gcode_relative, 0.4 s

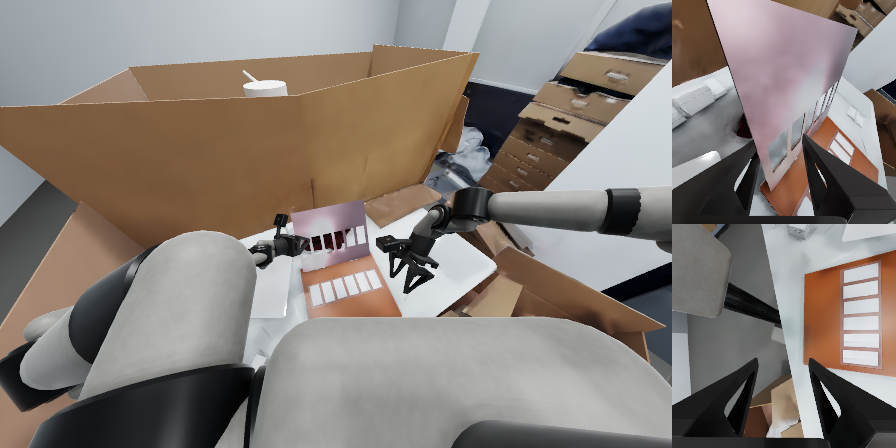R 293 -103 236, -49 36 -79, 87 27 -42, 61. L 508 188 139, 64 -60 -48, -45 -80 40, 47. Base. Camera 65 60 693, 69 1 -72, 0 -100 -1

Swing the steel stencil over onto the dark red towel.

T1 G91 G1 X0.0 Y0.0 Z0.0 A0.0 B0.0 C0.0 S61.7
T2 G91 G1 X34.3 Y12.1 Z-26.9 A-5.5 B9.1 C7.3 S47.1
